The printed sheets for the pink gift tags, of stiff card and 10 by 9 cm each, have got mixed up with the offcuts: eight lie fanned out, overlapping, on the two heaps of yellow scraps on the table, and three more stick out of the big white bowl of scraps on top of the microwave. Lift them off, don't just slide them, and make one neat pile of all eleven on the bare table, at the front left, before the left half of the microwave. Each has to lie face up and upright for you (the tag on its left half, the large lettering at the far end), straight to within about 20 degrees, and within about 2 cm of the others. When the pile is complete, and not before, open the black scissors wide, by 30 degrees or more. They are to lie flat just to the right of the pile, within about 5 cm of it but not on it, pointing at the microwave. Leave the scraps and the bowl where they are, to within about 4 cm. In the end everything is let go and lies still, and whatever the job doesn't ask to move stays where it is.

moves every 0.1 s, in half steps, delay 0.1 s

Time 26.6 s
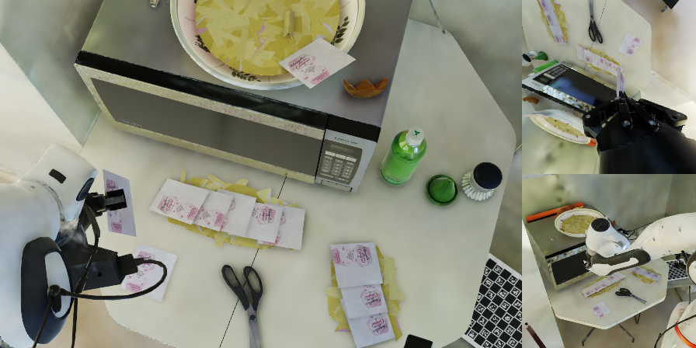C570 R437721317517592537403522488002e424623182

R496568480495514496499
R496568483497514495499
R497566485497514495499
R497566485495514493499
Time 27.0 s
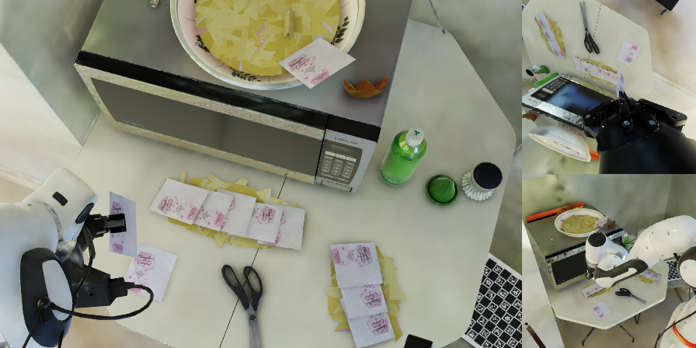C570 R435734313523592532403525497002e421623187

R496568486495514493499
R497566492495516490499
R499570492495516490499
R501568493496516489499
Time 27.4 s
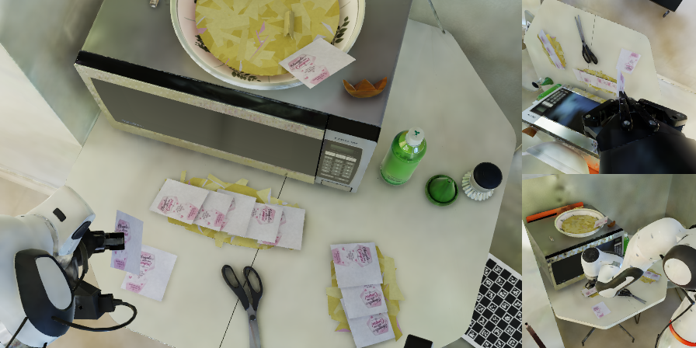C570 R434749309530592525405530505002e418624196

R504566495496516489499
R501568496496518486499
R501568498496518486499
R502568501497516485499
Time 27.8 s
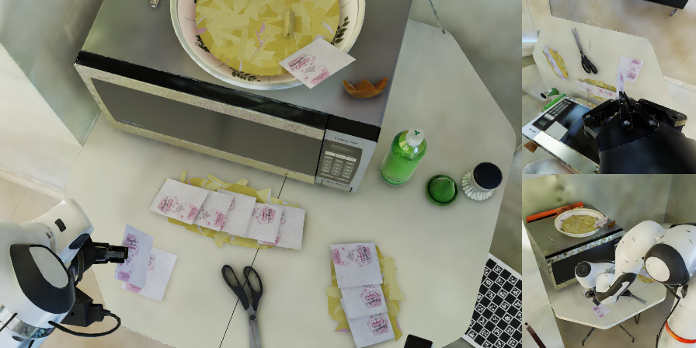C570 R434763307540590518409538515002e416627208

R503568500496516486499
R504568501497518485499
R502568504497518485499
R500560506499510489499
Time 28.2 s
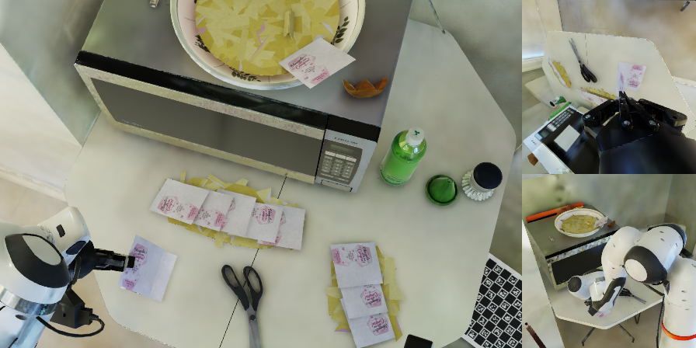C570 R434777306551585511415547525002e413632222

R503552505
R507532504
R506522502
R495512506500500500514
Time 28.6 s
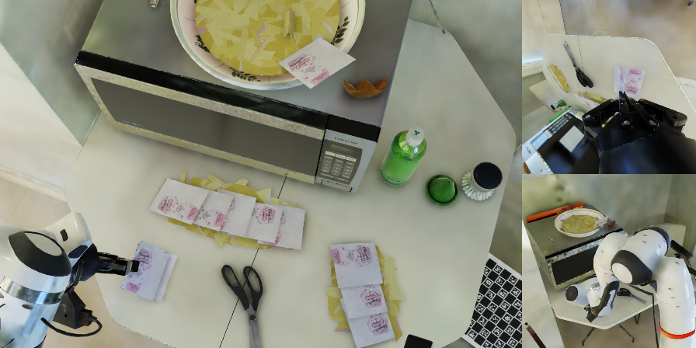C570 R434786306554584509418550527002e410638231

R485510508500500500512
R480520511500500500520
R481530510500502500510
R490540505500502500517
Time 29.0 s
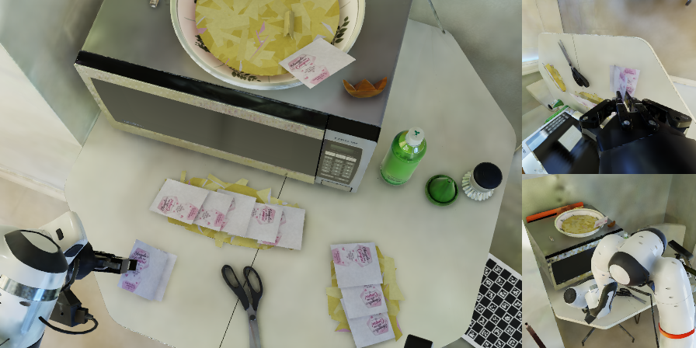C570 R431789307553584510417550526018e409640234

R498542506500502500509
R505542504501500498513
R507542504501500498505
R493522508500500500505
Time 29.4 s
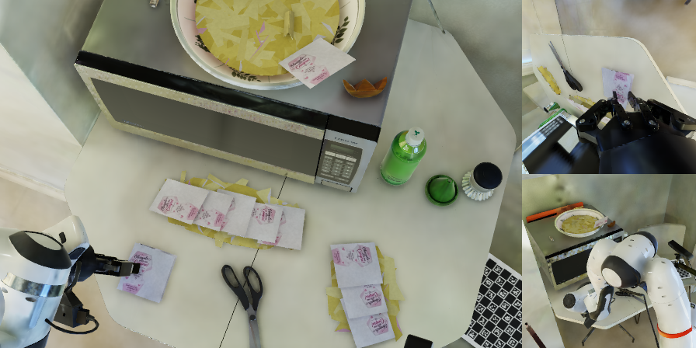C570 R429798308554584509417550527034e408644239

R481498513
R477454512
R483428504
R494444500
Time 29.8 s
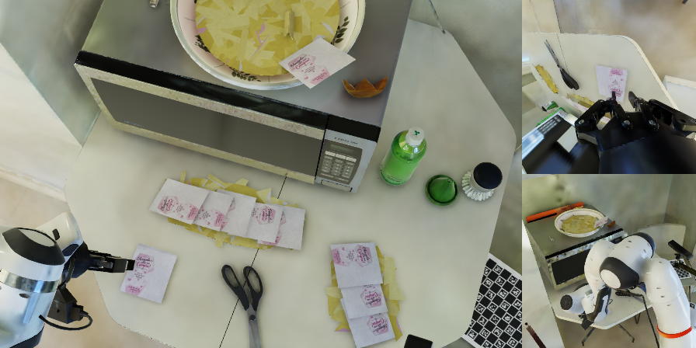C570 R426795310553584510417549527037e407645239

R501482496
R504514495
R503508503
R503498505
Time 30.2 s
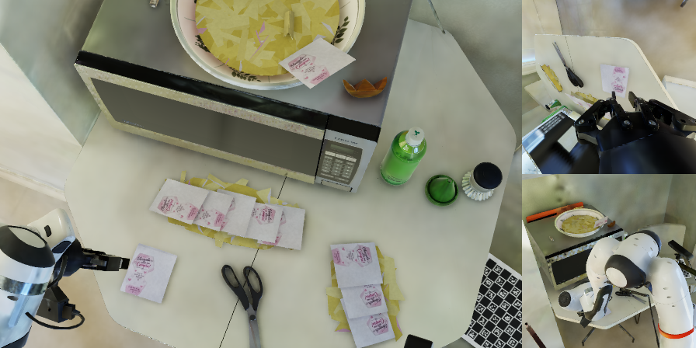C570 R425790309553584509417549526037e407641235

hold
hold
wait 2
R502452501502510510500
R503404503506518521500
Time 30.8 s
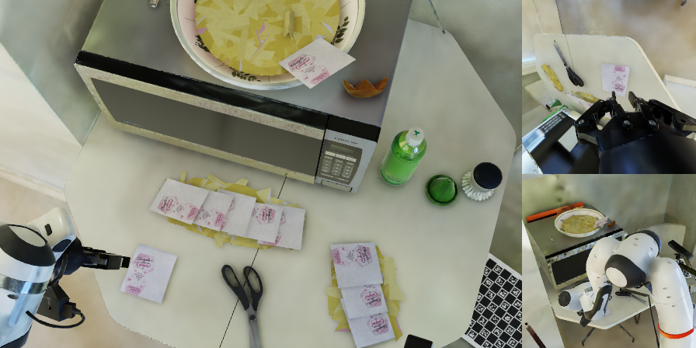C570 R425789310553584509417549528037e408640233

R512368505505522522500
R515378497502522520500
R513396506495524515500
R520392514494524513500
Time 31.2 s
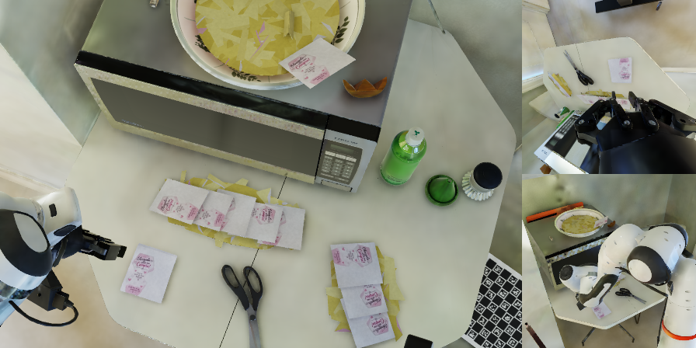C570 R428766311542591504417536543037e413630218

R531386516493524508500
R534392519495522506500
R539398523495520503500
R545398528495520503500
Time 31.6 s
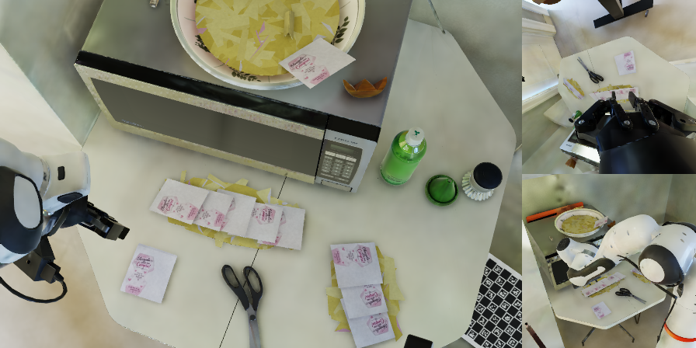C570 R435743315537593495424534556037e415627211

R552400531496520499500
R555404534496520499500
R551424533497516497500
R548436530498512499500
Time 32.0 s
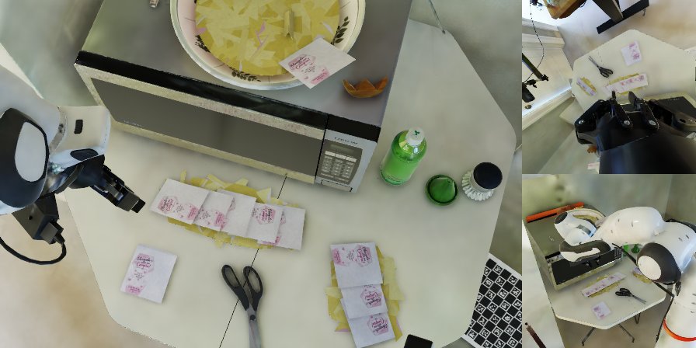C570 R446722321537592488433535565037e417628213

R543448526501510498500
R542450528503508500500
R543452529504508501500
R543456529504508501500
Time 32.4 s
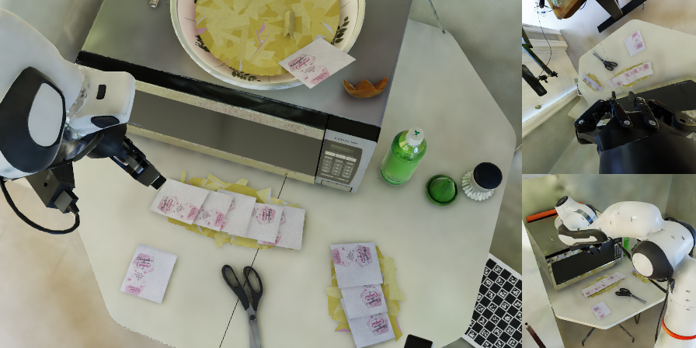C570 R456711326537592487438535570037e418630217

R546458529506506502500
R548460530509506502500
R549462532510506503500
R548464533512506505500
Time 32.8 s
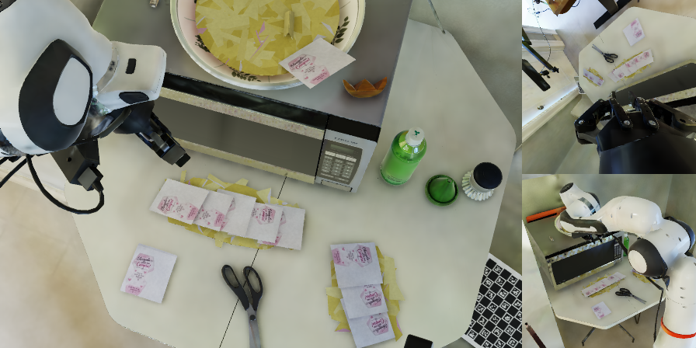C570 R466702332535593490442530575037e421632221

R551466536513504506500
R554468536515502507500
R554472536516502509500
R554474536518504510500
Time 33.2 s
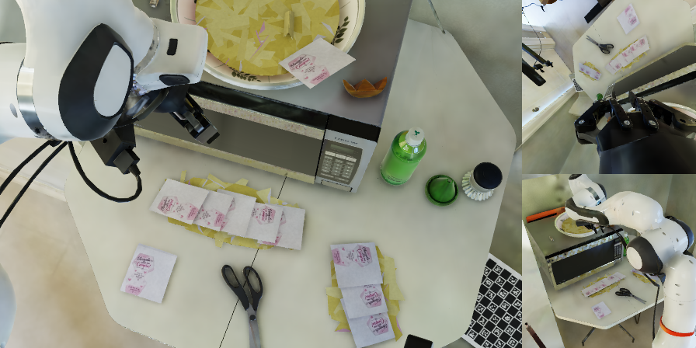C570 R478695339531595498443520580037e424634224

R555478537521502513500
R554478538522500514500
R557482538524500515500
R556484540524500515500
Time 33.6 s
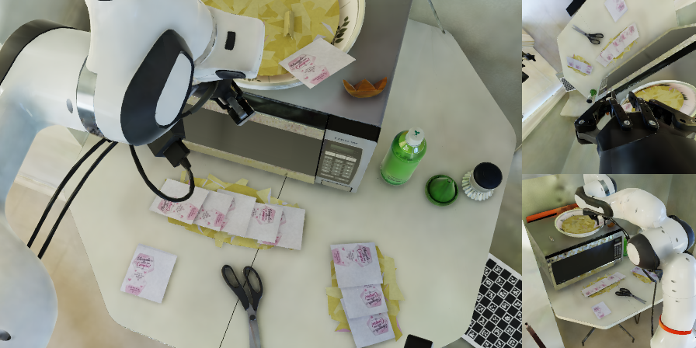C570 R489690346523596512443503582037e429636226

R557486541527500518500
R557488541528500519500
R557490541530498520500
R557492541530498520500
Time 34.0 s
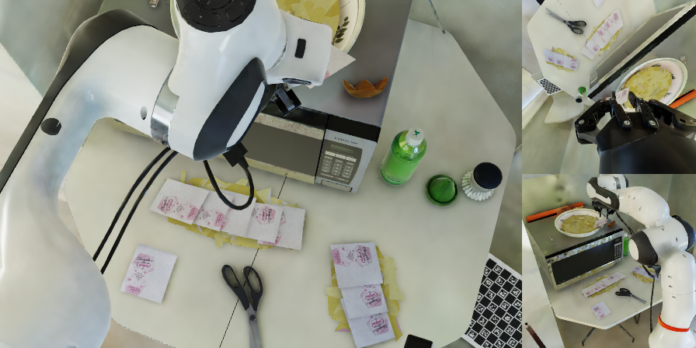C570 R502687353511595531445480581037e435639228

R532496527520498514500
R526498525518498513500
R522496527520498514500
R537496524522498514500
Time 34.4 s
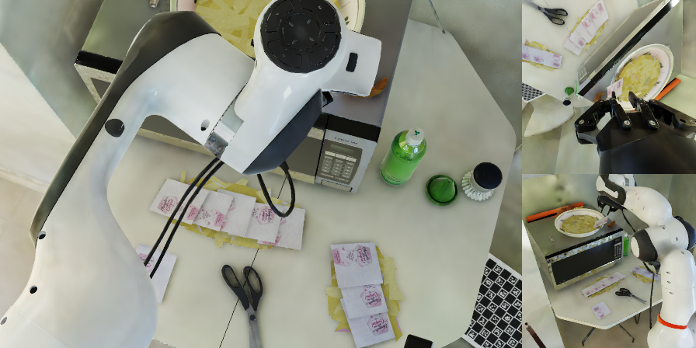C570 R509687359501589545448462576037e442642230

R527500515513498509500
R508496518510498506500
R507496516509498508500
R519500511511498509500
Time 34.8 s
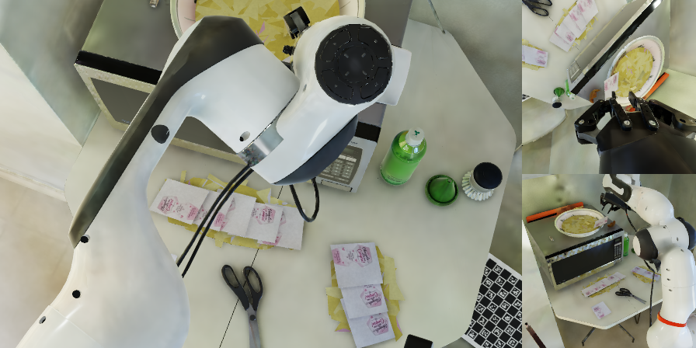C570 R514686362495584553450452572037e446645231

R518502510509498508500
R508498512509498505500
R508498512509500505500
R511498512509500505500
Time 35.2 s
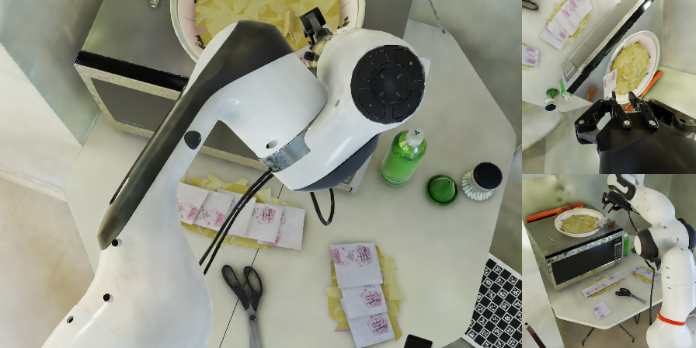C570 R518687364490581558452445568037e449647231

R511500509506498505500
R503498508
R499498504
R497496503
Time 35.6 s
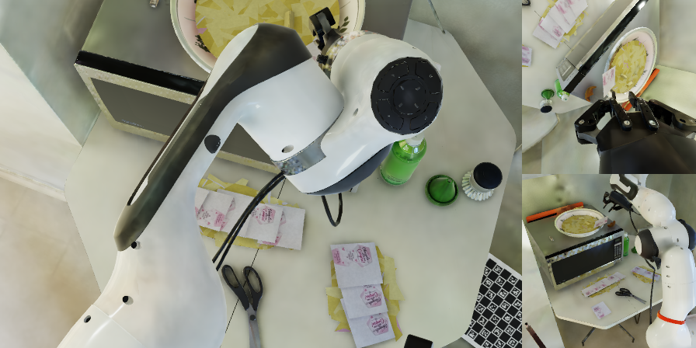C570 R519687365488579561453442566037e451649232

hold
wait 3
R503518497
R509536492
R513548490
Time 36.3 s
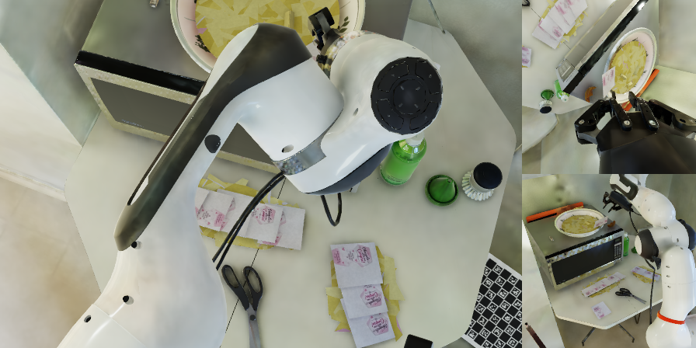C570 R520689365488579561453442566037e451649232

R513542490503502500500
R506548505
R503562518
R502546520
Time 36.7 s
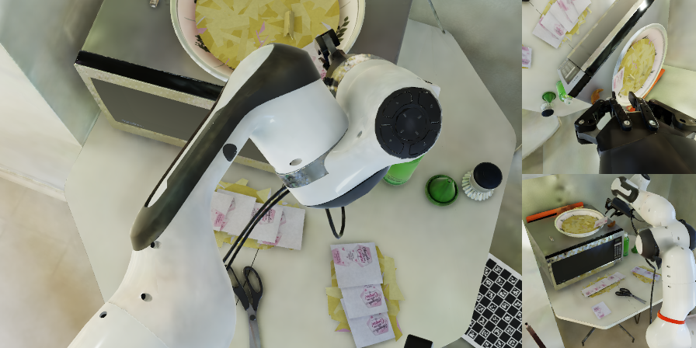C570 R522699364488578561454441566037e452649232

R502534523
R496522523
R493528523
R499524520
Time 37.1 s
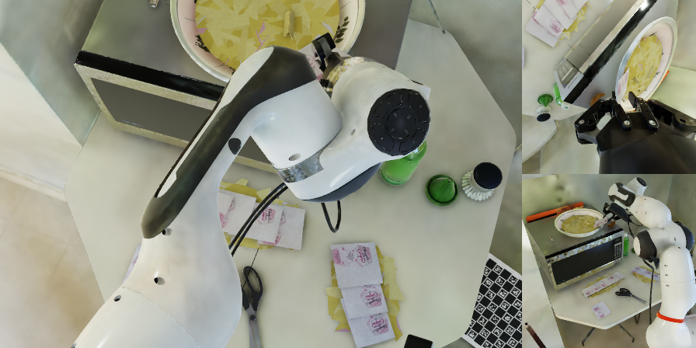C570 R521707368488578561454441566037e453653235

R502504507500500500464
R501494498500500500464
R500494500498500499466
R497492503498500499476
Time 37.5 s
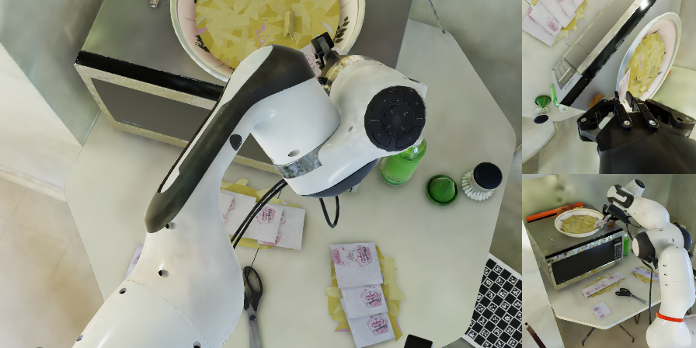C570 R521708370488578561454441566020e454655236

R491476511500500500485
R487468515500500500493
R486456520498500499495
R486444522
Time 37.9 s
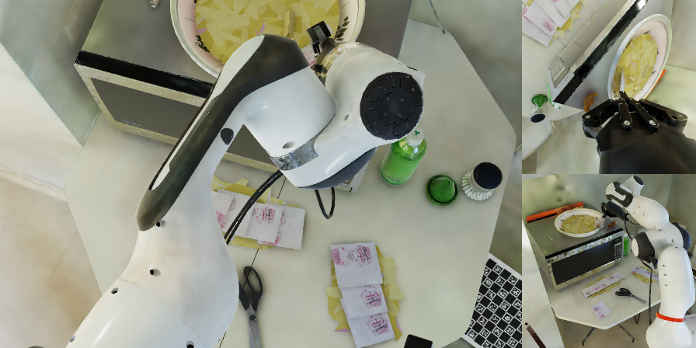C570 R519702373488577562454440565003e453655237

R504428498
R523420473
R523452470
R506486490
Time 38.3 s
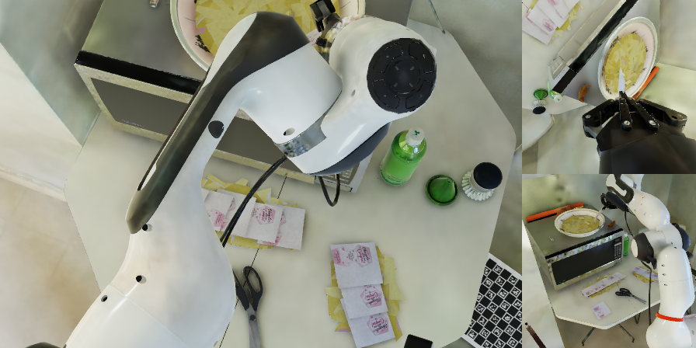C570 R521688371488578562454441566002e454656237

R493510508
R500506506
R504498495
hold
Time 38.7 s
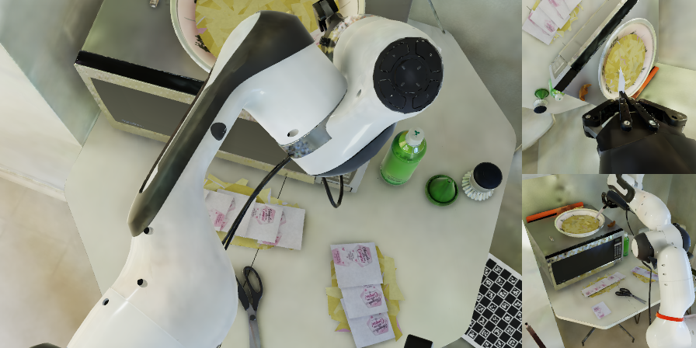C570 R521688371488578562454441566002e454656237

hold
hold
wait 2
R492494475485506493498
R488490450471510488498
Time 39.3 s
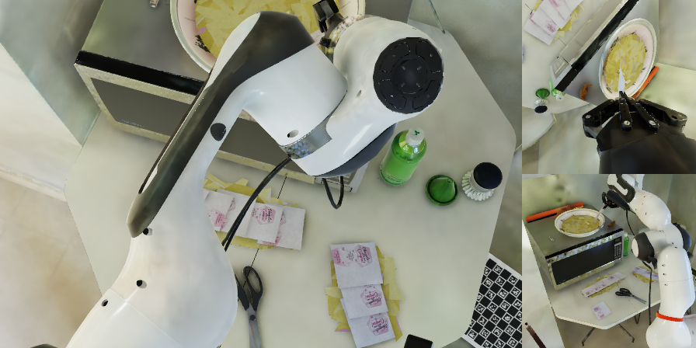C570 R521688370489579560453442567002e453655237

R475482434463514484498
R478486434466514484498
R484498433468516485498
R479496435468516485498
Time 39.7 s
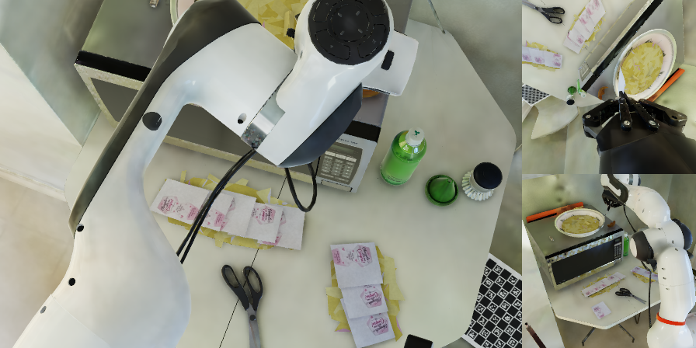C570 R517685357503591540455465582002e446648234

R476494432470514485498
R472498434473514485498
R471504433476514485498
R471506436478514486498
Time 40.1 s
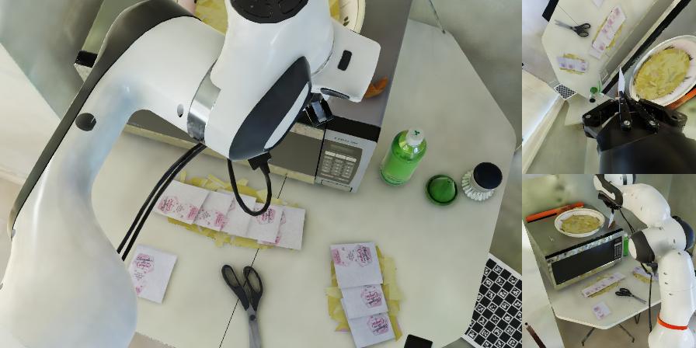C570 R512684344516597520462488591002e438641230

R464510440479514487498
R463512442481514489499
R459518446484514489499
R458520448486514488499
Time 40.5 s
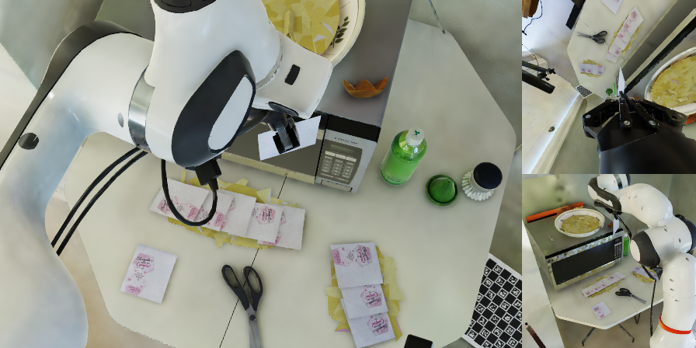C570 R504686332526597504470504595002e431635223

R455526451488514490499
R453528457489512491499
R450532463491512492499
R451534466494512492499
